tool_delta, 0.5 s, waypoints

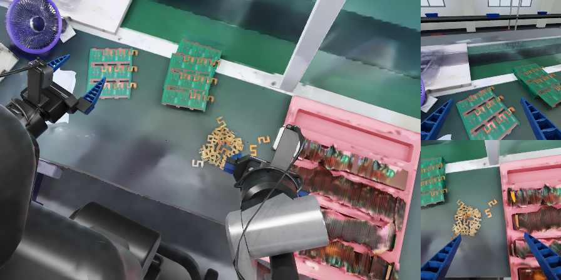R 110 711 133, 10 87 48, 94 8 -34, 101. L -295 745 365, 53 26 81, 84 0 -54, 101. Camera 871, 0 97 26, 100 0 0

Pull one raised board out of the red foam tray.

R525542480480508515500
